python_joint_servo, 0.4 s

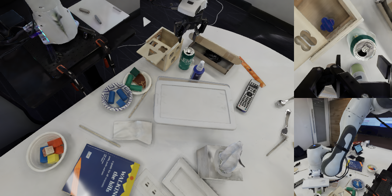R joints 27 32 12 -121 -17 153 90, 444 372 192, 3 0 -100, 62 78 2, 63. Camera 693 -178 728, -30 34 -89, 74 68 1
arm.servo_j([0.477, 0.563, 0.206, -2.113, -0.304, 2.672, 1.572])
arm.gripper.move(0.063)

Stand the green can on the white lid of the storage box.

arm.servo_j([0.437, 0.727, 0.241, -1.941, -0.348, 2.623, 1.359])
arm.gripper.move(0.087)
